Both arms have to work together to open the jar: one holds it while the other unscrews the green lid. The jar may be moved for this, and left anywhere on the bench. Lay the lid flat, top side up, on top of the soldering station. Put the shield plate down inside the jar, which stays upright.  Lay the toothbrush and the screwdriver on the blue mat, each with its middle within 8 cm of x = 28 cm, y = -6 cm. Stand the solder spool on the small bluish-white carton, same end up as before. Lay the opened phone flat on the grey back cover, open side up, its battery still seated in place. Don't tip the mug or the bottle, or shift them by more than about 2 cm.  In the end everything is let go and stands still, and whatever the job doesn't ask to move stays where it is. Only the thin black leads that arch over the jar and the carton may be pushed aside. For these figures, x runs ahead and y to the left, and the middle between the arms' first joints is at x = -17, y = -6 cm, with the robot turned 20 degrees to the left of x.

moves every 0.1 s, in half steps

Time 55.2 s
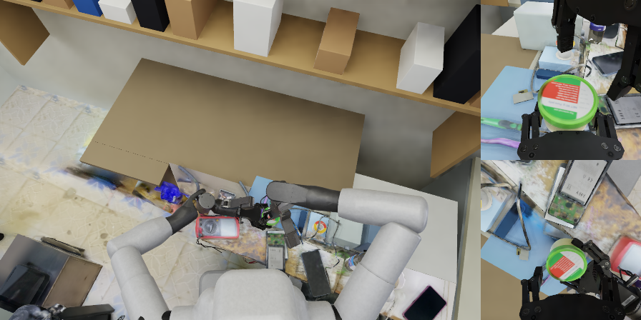C565 R532777319500600500408500460071e598677294 L532792323594532487487500401064e413739284

R502536498
R503540495
R503534495
R504526497
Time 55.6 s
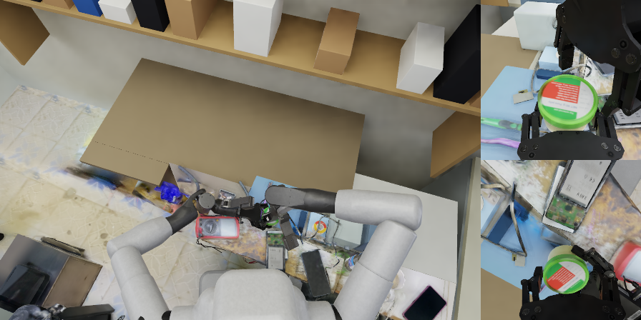C565 R532783318500600500409500460071e598680296 L532792323594532487487500401064e413739284

R504522499
R504516499
R501510506
R498506513
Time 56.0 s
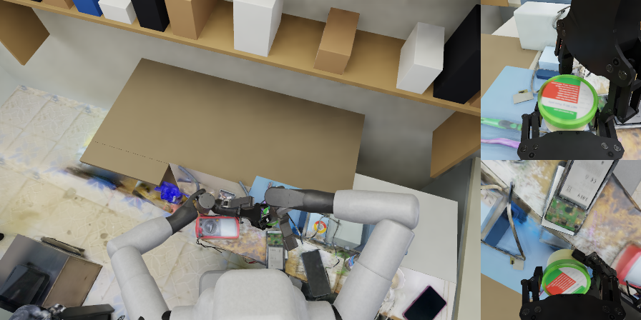C565 R532786318500600500408500460071e597682297 L532792323594532487487500401064e413739284

R497504515
R496504513
R498502509
R499500504
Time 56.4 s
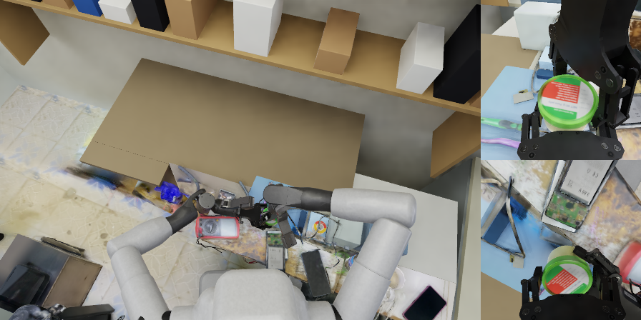C565 R532786320500600500408500460072e596682298 L532792323594532488487500401064e413739284

hold
hold
R500500502500500500460
R500500502500500500460
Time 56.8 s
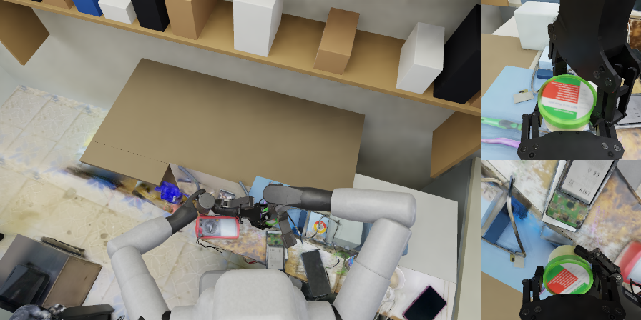C565 R532786321501600500408500460068e596682298 L532792323594532488487500401064e413739284

R500500500500500500460
R500500500500500500460
R500500500500500500460
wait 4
R500500500500482500490
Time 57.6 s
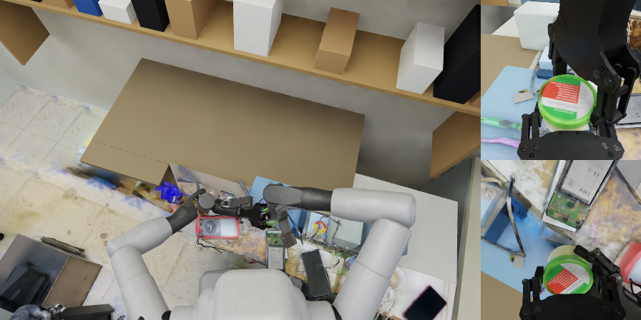C565 R532786321501600500410501457068e596682298 L532792323594532488487500401064e413739284

R502500502500466500490
R502500502500462502490
R502498502500462502490
R502498502500462500490
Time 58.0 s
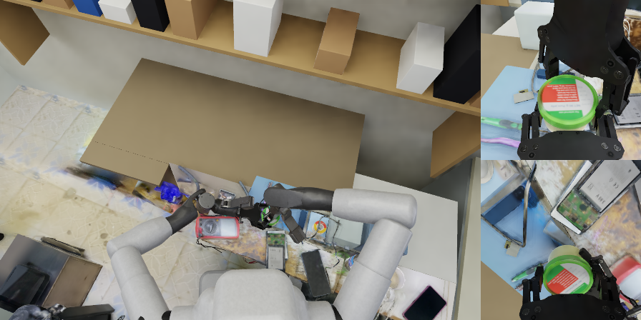C565 R533786321501600500425501434068e598685298 L532792323594532488487500401064e413739284

R502500502500462500490
R500500502498464502490
R500500502498464502490
R500500502500464500490e510522500
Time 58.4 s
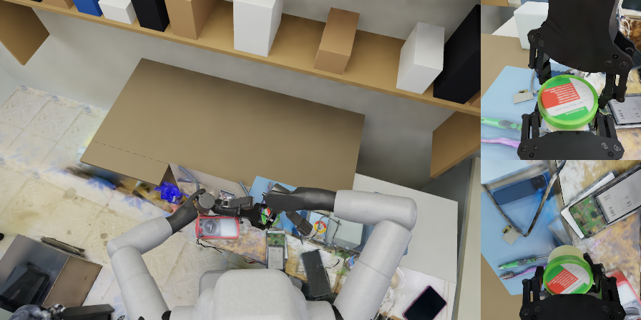C565 R533786322501600500444500417068e600690298 L532792323594532487487500401064e413739284

R498500502500464500490e496488499
R501498504500462500490
R501498504500460500490
R501498504500462502490
